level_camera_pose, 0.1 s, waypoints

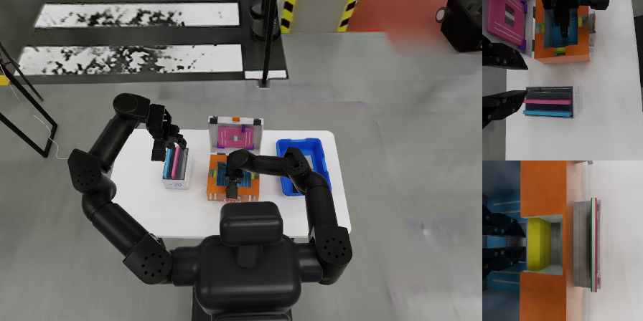R -9 1311 615, 0 98 20, -100 -1 4, 14. L -240 1011 625, 11 98 17, -99 10 8, 34. Camera 1339, 2 87 49, 100 -2 0
R498828404500598520400499504014 L440753406511598517401510508034

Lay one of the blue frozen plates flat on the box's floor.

R498828404500598520400499504000 L440753406511598517401509508034
